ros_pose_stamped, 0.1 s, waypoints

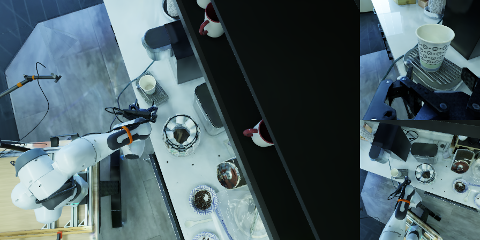R 431 433 126, 17 89 -42, 98 -18 0, 88. Camera 582 3 1479, 2 22 -97, 100 -9 0
pose: {position: {x: 0.4306, y: 0.4335, z: 0.1256}, orientation: {x: -0.646, y: -0.539, z: -0.416, w: 0.345}}
gripper: {position: 0.0879}

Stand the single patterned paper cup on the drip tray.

pose: {position: {x: 0.4322, y: 0.4328, z: 0.1246}, orientation: {x: -0.650, y: -0.537, z: -0.414, w: 0.344}}
gripper: {position: 0.0883}
